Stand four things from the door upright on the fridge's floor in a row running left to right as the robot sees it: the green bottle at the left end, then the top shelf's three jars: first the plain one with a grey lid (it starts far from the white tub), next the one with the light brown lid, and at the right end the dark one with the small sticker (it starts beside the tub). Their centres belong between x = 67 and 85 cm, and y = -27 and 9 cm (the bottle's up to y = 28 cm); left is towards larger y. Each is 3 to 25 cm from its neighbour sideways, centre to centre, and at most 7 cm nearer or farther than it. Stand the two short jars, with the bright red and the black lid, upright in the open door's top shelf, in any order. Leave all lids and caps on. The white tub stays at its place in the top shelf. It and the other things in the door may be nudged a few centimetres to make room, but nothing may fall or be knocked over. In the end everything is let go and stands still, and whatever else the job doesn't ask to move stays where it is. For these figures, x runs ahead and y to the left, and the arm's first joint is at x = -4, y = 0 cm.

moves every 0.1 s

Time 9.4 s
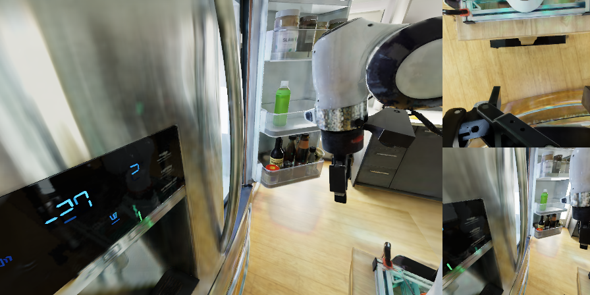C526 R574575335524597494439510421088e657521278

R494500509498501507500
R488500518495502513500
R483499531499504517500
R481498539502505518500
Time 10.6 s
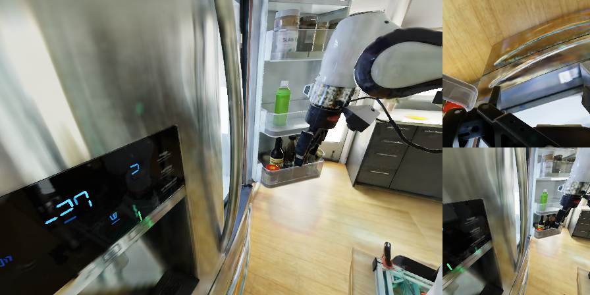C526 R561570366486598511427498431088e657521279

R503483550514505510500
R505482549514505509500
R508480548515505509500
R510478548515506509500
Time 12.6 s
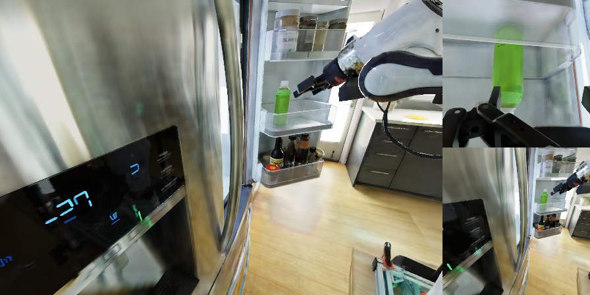C526 R576532422466558574409500458088e654521274

R504499500
R503499499
R502499498
R501499497
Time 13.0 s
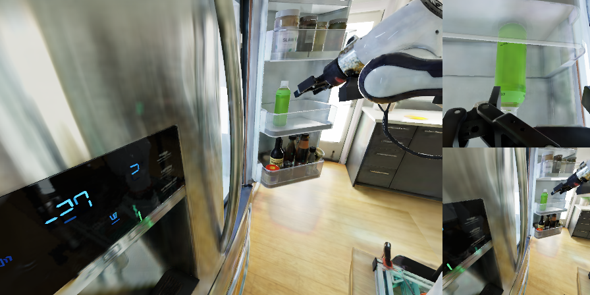C526 R577531423466557575409500459088e654521274

R500499497
R500499497
R500500497
R501500498
hold
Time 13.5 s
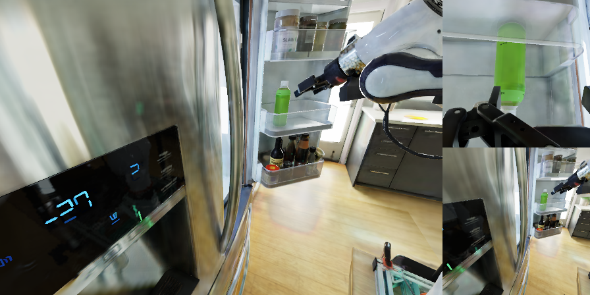C526 R577531422466557575409500459088e654522274

hold
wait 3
R501501515500502500500
R502502530501503500500
R502502539501504500500
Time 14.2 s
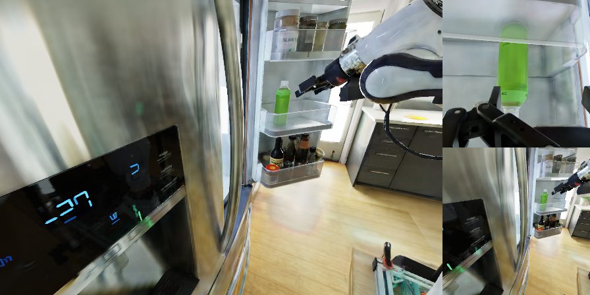C526 R578532423467557575408500460088e653521274

R499504550501504500500
R496504554501503500500
R494503554501503500500
R493501545
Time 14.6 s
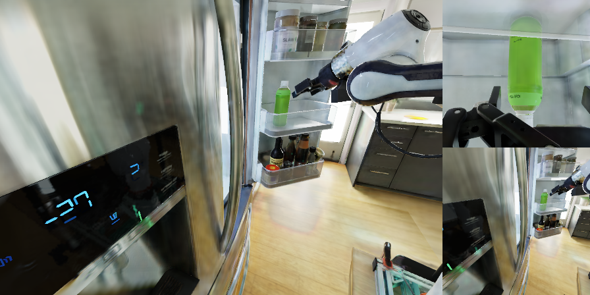C526 R579534433470556577407500463088e649519280

R492502539
R491502532
R491502528
R491502525
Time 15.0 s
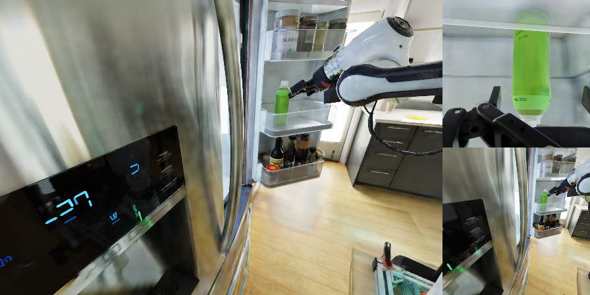C526 R578536439471556577407500464088e646517285

R491502524
R491502523
R490502523
R490502522
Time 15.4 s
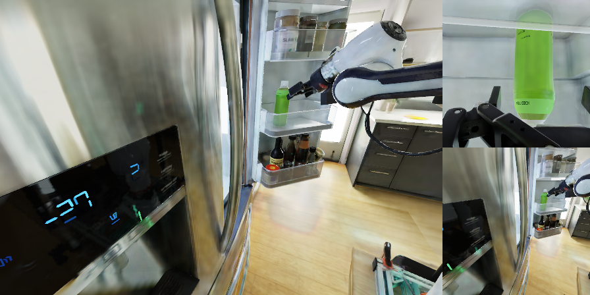C526 R578537442471556577406501465088e645516288

R490501521
R491500518
R491498516
R491497514
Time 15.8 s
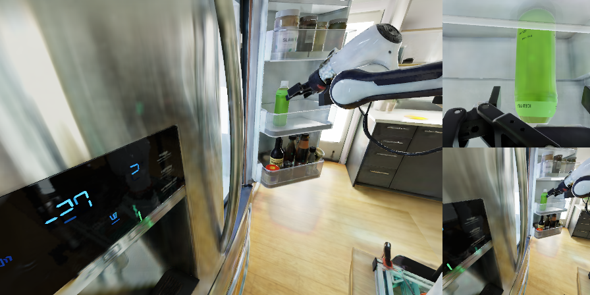C526 R578538444472556577406501465088e644516289

R491497513
R491497513
R492498512
R493499509
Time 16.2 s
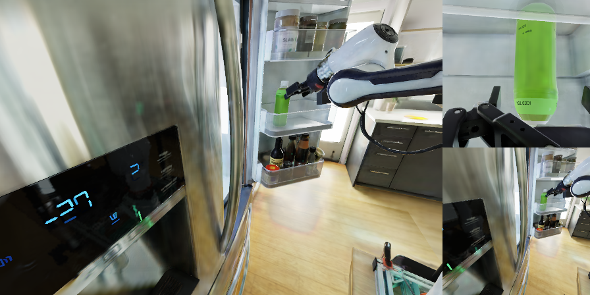C526 R576538446471556578406501465088e643516291

R495500505
R498500501
hold
R502499497
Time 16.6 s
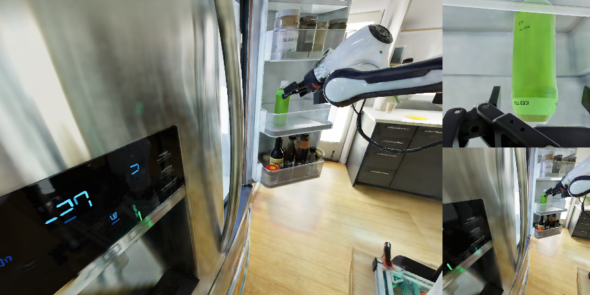C526 R575538448470556577407500464088e642515293

R502499496
R502500496
R502500496
R502500496
R502500496
R502500496
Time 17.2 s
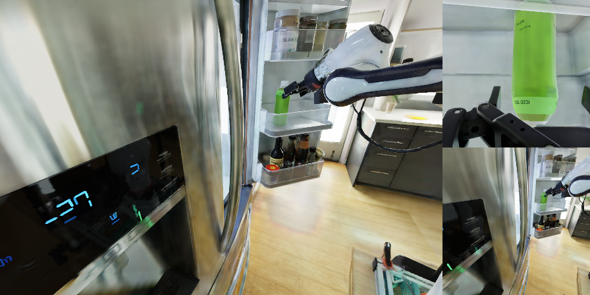C526 R575537448470556577407500464088e642515293

R502500496
R501501497
R501503497
R501504497
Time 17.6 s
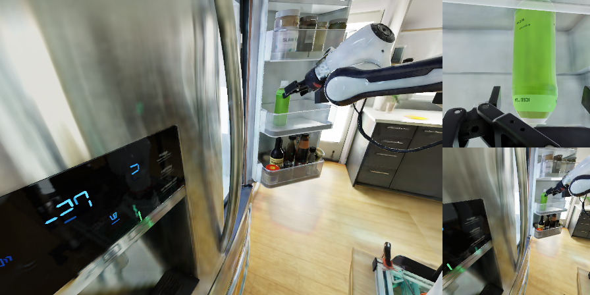C526 R575537447470556578407500464088e642516293

R501503498
R501502499
R500500499
hold
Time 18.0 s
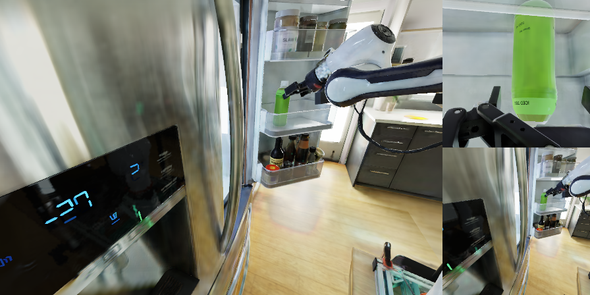C526 R575538447470556577407500464088e642516293

hold
R495505512
R492510522
R491511524
R488512530
R486511533
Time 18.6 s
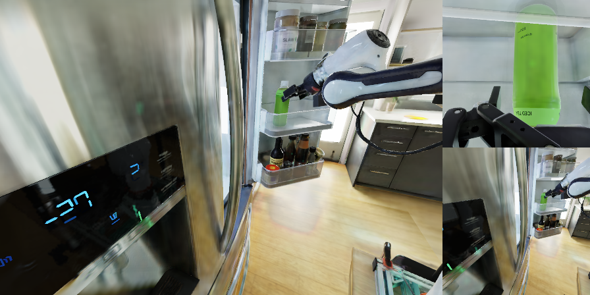C526 R575541449470557577407500464088e641515295

R485508534
R486505531
R488503529
R489502526
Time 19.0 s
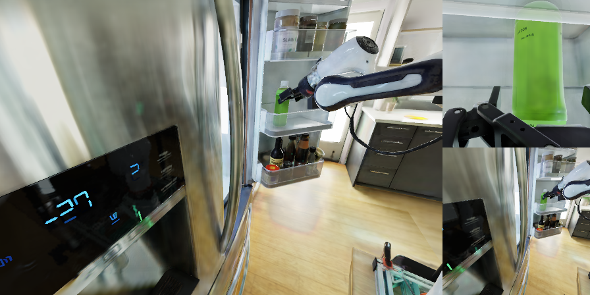C526 R573544454470557576407500464088e638515299

R490502524
R490502523
R489504523
R489506525
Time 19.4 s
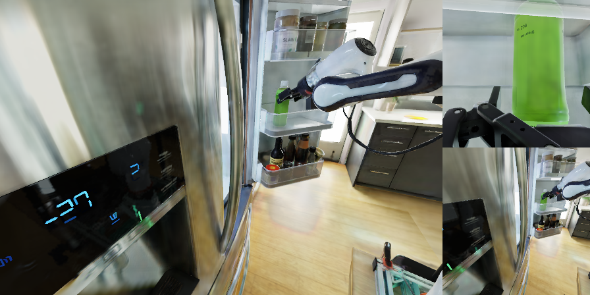C526 R572544455469556577407499463088e637515300

R489506525
R490507524
R489507523
R489506521
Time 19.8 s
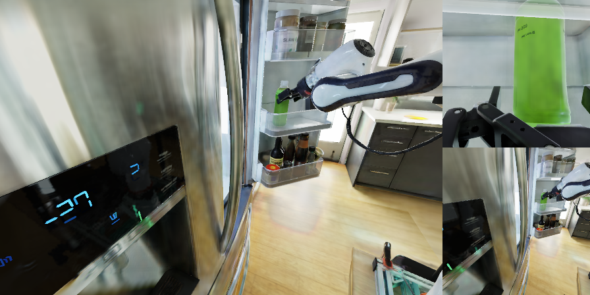C526 R572545457469556577407499464088e637515302

R489505520
R490502519
R492498517
R494496513
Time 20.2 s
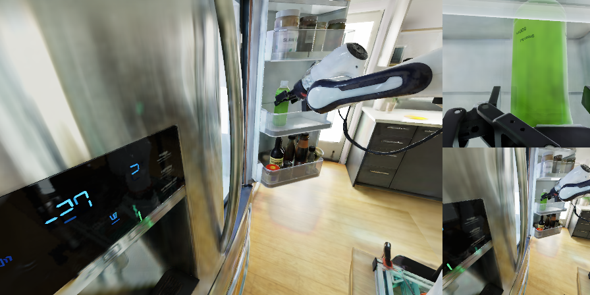C526 R571547459470557576407500464088e635515304

R496494510
R497494507
R498494504
R499496502
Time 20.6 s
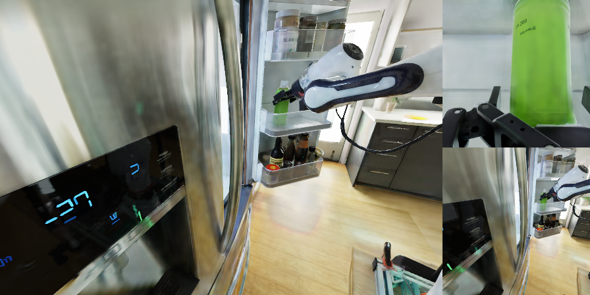C526 R570547462470557577407500464088e633515306

R500496500
R500496499
R500496499
R500496499501500501474
R500496499501500501474
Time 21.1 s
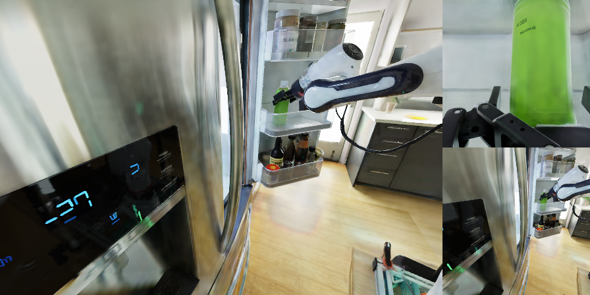C526 R570547462470557577407500464081e633515306

R500496499501500501474
R500496499501500501488
R501497499
R501497499
R501497499
R501497499
R501497499
R501497499
R501497499
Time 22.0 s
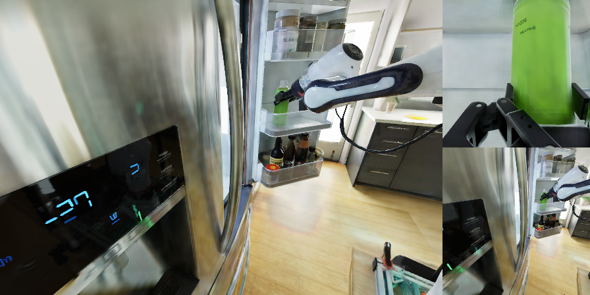C526 R569547462470556577407500464062e633515307

R501497499500500500460
R501497499500500500460
R501497499500500500460
R501497499500500500460
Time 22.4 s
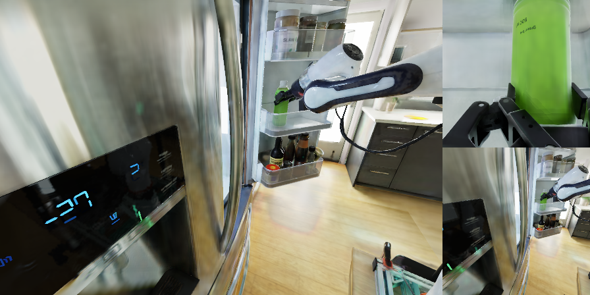C526 R569547462470556577407500464059e633515307

R501498498500500500460
R501498498500500500460
R501498498
R501498498
R501498498
R501498498
R505490487506500502490
R509481475512500505490
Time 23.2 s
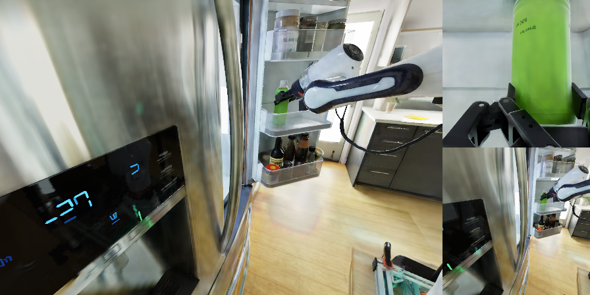C526 R569546462469554578407500464059e633515306

R513475462518500506490
R517470451521501508490
R500500500500500500490
R500500500500500500490
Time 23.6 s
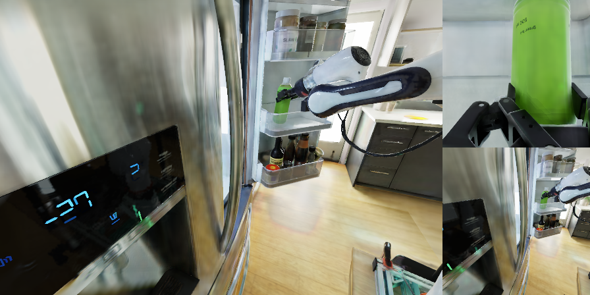C526 R571543460468549581407499464059e635515304

R495512507495499498490
R493513510497499498490
R494513511497500498490e490501512
R494513511497500497490
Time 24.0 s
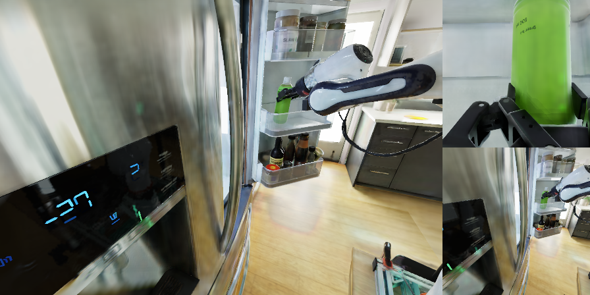C526 R571542459467550580407498463059e636515303

R495513511497500497490
R497514502498500497490
R499515493499500496490
R503512482503501497490
R506509471507501499490
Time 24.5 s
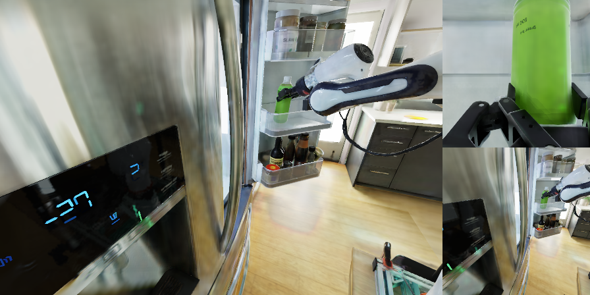C526 R571541458467548582407500463059e636515301

R510503462512501502490
R513501456515501505490
R513496455517500506490
R513492457519500507490
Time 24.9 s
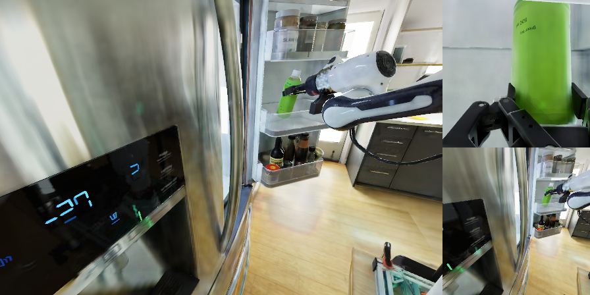C526 R574532448465529589407501463059e638515291

R511489461516500506490
R510486465514501505490
R509484469507501503490
R509480471503501502490
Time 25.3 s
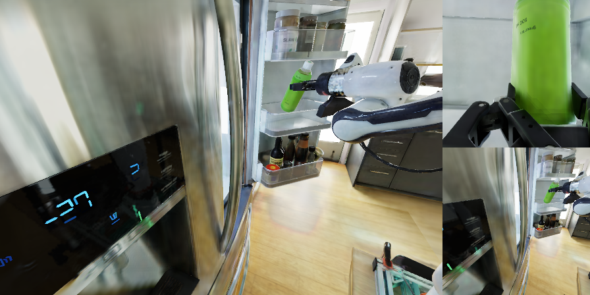C526 R577523438464512592407503463059e637517280

R511479465498501501490
R512489462493501499490
R512502462489500498490
R509509472491500499490
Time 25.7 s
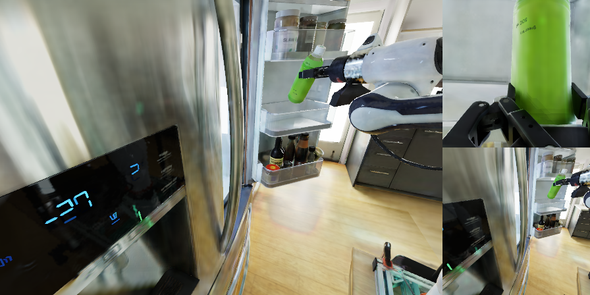C526 R580513427464513592407502464059e644521270

R507516476491500498490
R505522482491500497490
R503524486491500496490
R502522488492500496490
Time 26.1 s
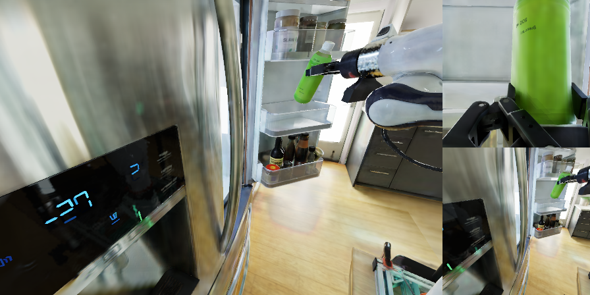C526 R582512420464518592407500464059e650525264

R502520490493500496490
R502520491494500496490
R502520493494500496490
R501520493494500496490
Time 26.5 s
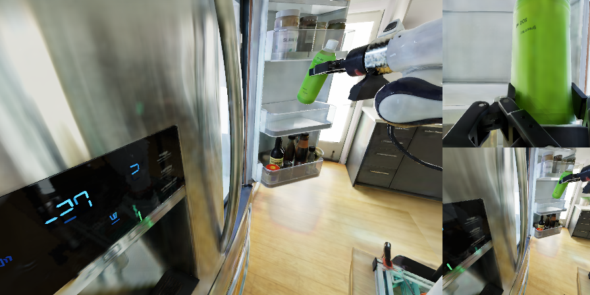C526 R584511417464522591407500464059e653527261

R501520494494500496490
R500520495495500496490
R499520498496500497490
R498520501496500497490
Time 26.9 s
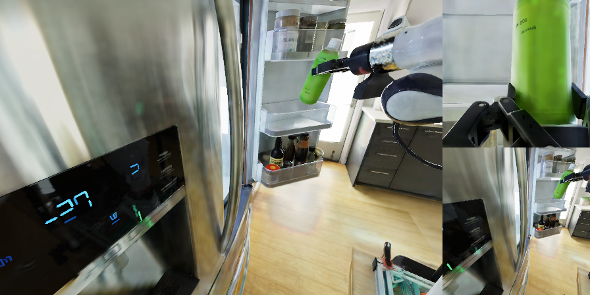C526 R584511414465523591407500464059e655528259

R498521503496500497490
R497521504496500497490
R497521504496500497490
R497518504497500497490
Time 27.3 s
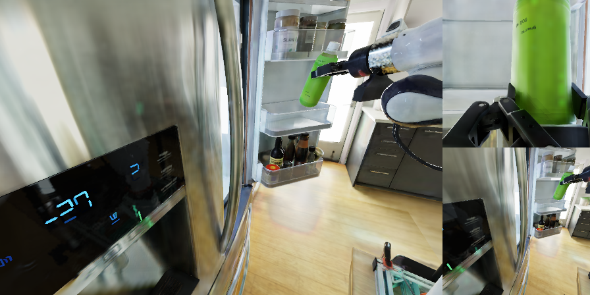C526 R584514414465526590407500464059e655529259

R498512504
R499505503
R500500503
R499498503
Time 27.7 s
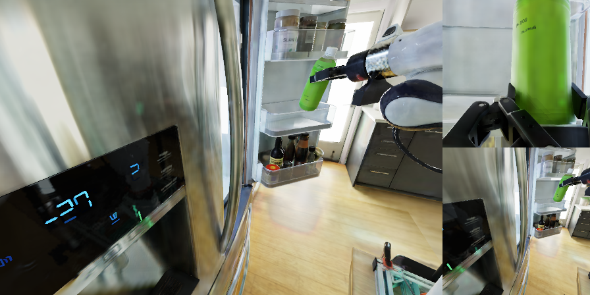C526 R584517415465527590407501463059e655529259

R499498503
R499498503
R499498503
R493510497498499501490
R487523491497497500490
R481535485495496500490
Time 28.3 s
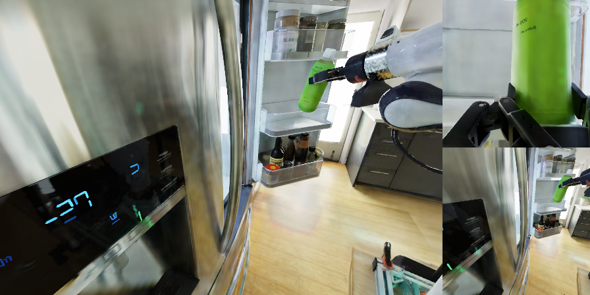C526 R582519414464529589407502462059e656528260

R483534485495496501490
R482536483495496501490
R482537481496496500490
R480540479496496500490
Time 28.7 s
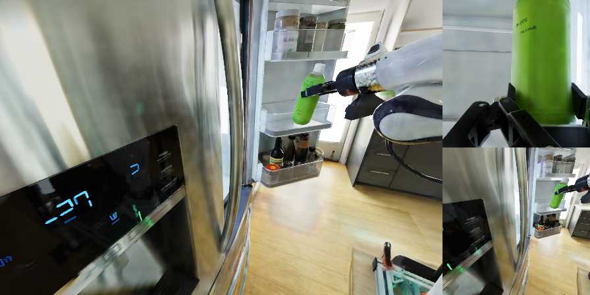C526 R576530412461535585409501458059e657528261

R484532480497497501490
R482532481498497501490
R481532483498496501490
R478536483498495501490
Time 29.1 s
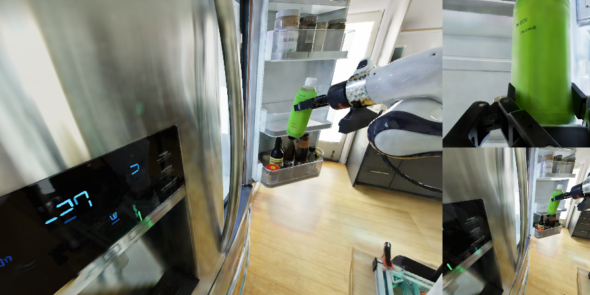C526 R570540408458539582411502454059e657528261

R481531486498496502490
R479532489498496502490
R476533493498496501490
R472537495498496501490
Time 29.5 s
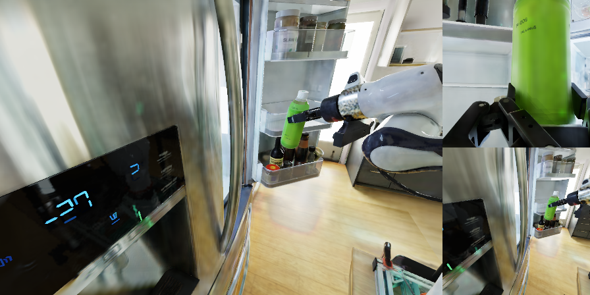C526 R564550405455542579414502450059e657527263

R476531497498497501490
R474532498498496501490
R473532500498496501490
R470535500498495502490
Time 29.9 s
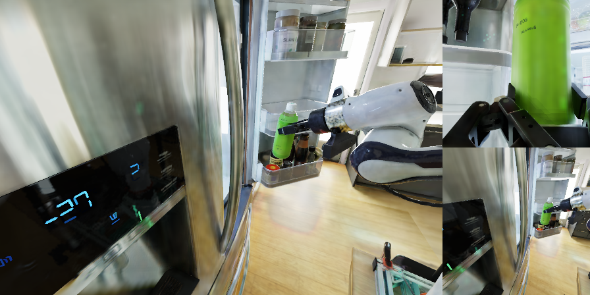C526 R556560404452545575416502445059e653524268

R475529500498497502490
R474530501498496502490
R472530502498496501490
R470531503498496501490
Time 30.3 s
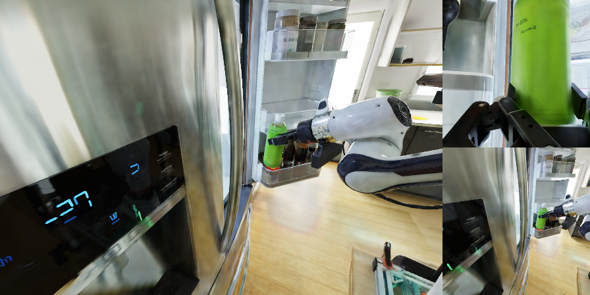C526 R548570404448547572420502441059e648520274

R475525503498497501490
R473525505498497502490
R472523508499496502490
R468525510499496502490
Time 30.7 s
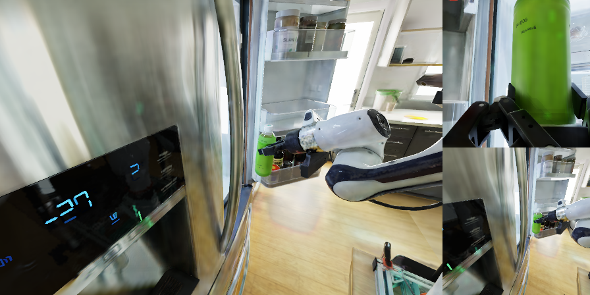C526 R539579403445550567423501436059e641517282

R474520511499497502490
R472521512499497501490
R471521513500496502490
R468522513500496502490
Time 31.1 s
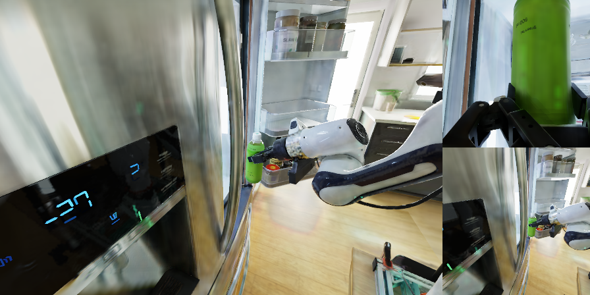C526 R529587403441551563427501431059e633515291

R474517513500497502490
R472518514500496501490
R471518514501495501490
R467519514501494501490
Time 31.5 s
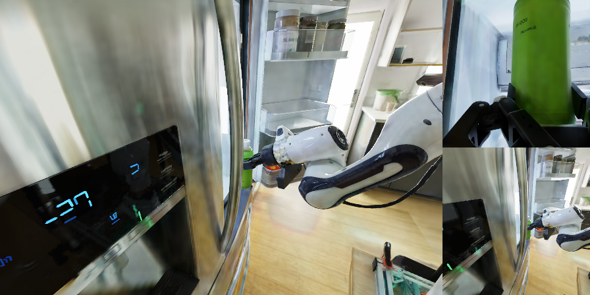C526 R519594404438553558432500427058e626515301

R473515513501495501490
R470516513501495501490
R468515512502494501490
R463516510502493502490
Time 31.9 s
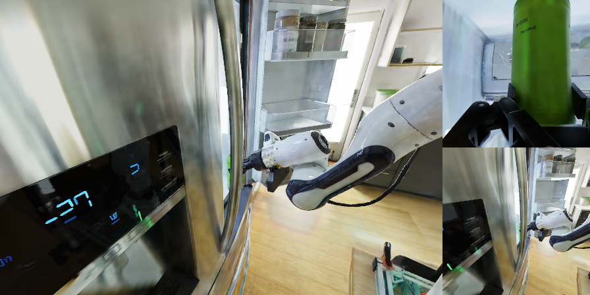C526 R510600406435554553437500422058e619517311

R469513509501494502490
R466513508501494502490
R464513507501492502490
R459513505501491502490
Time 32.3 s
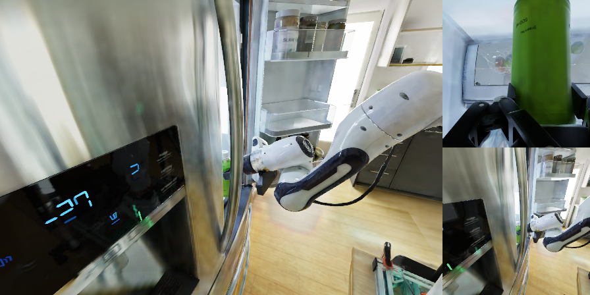C526 R499606406431555548443501418058e613520320

R466510505501493502490
R464510505500493503490
R462509503499492503490
R457509501499491503490
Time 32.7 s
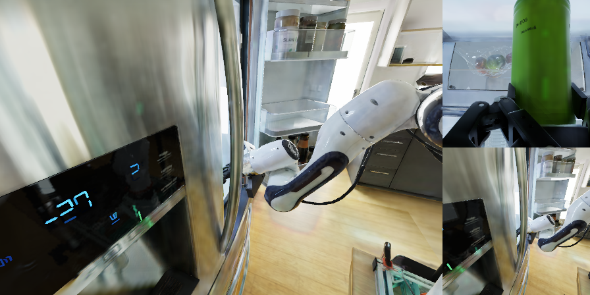C526 R488611405428555541452502412058e607525328

R466506503498493503490
R465507504498493503490
R463507502498493502490
R458507500498491502490
